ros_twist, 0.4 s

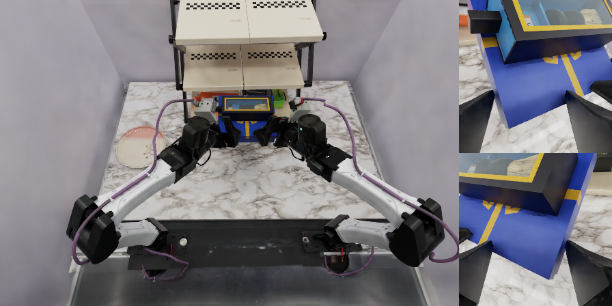R 315 -80 231, 80 50 -32, 37 -84 -41, 83. L 316 58 232, 82 -48 -32, -34 -85 41, 83. Camera -179 54 929, 51 -1 -86, -1 -100 0

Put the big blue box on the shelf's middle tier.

right_twist: {linear: {x: -0.003, y: 0.020, z: 0.126}, angular: {x: 0.00, y: -0.05, z: 0.00}}
right_gripper: {position: 0.083}
left_twist: {linear: {x: -0.004, y: 0.010, z: 0.131}, angular: {x: -0.01, y: -0.06, z: 0.00}}
left_gripper: {position: 0.083}
